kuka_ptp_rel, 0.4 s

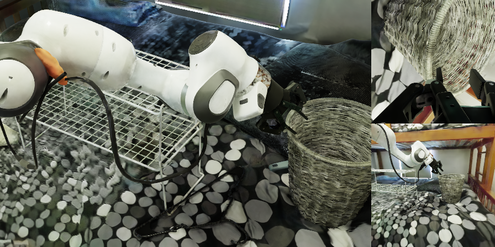R joints 54 32 -45 -101 2 166 103, 794 170 330, 69 -10 -71, 72 15 68, 41. Camera 263 -499 968, 27 74 -62, 94 -34 0

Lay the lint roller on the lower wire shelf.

PTP_REL {A1 1.92, A2 3.67, A3 -1.15, A4 -4.44, A5 -6.95, A6 8.90, A7 -5.93}
GRIP(41.8)
